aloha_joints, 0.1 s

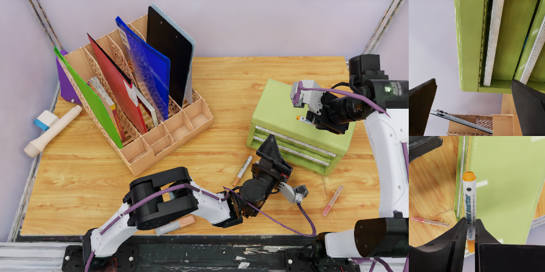R joints 0 80 95 -80 -24 -73, 288 -269 274, 36 40 -84, 92 -27 27, 12. L joints -74 129 67 65 -40 90, 283 -169 154, 83 -55 4, 1 -6 -100, 90. Camera -167 7 972, 51 1 -86, 2 -100 -1
[-1.286, 2.244, 1.169, 1.136, -0.694, 1.577, 0.99, 0.000, 1.404, 1.650, -1.402, -0.418, -1.270, 0.13]

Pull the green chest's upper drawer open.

[-1.305, 2.390, 1.357, 1.182, -0.707, 1.645, 1.00, -0.052, 1.467, 1.672, -1.328, -0.405, -1.268, 0.00]
